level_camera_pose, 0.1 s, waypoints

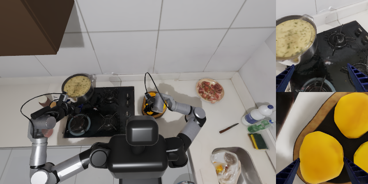R 93 1136 504, -18 93 33, 88 0 48, 85. L -445 932 459, 26 59 76, 94 2 -34, 103. Camera 1214, -1 86 50, 100 1 0
R523784376482593533588500548085 L389733365526559576594502466103

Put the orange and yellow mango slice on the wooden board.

R522789375481593533587500550085
